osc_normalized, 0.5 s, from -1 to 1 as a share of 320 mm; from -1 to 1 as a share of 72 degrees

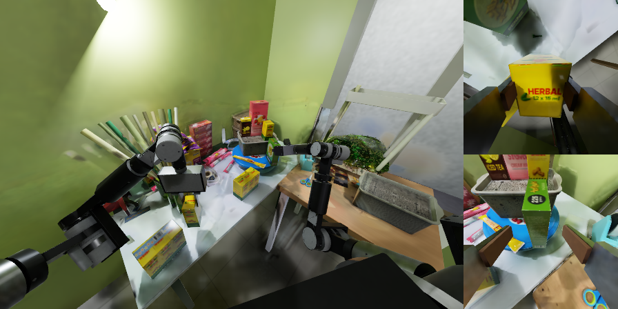R 728 -440 198, 84 -7 -55, -8 -100 0, 66. L 515 50 165, -5 -4 -100, -24 -97 5, 42. Base. Head -14 34. Camera 128 -12 643, 80 -20 -57, -25 -97 0

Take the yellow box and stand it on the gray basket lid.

[0.000, 0.000, 0.000, -0.001, -0.002, 0.000, -0.76, 0.055, -0.012, 0.079, -0.024, 0.092, 0.428, 0.01, 0.000, 0.000, 0.000, 0.000, 0.000]
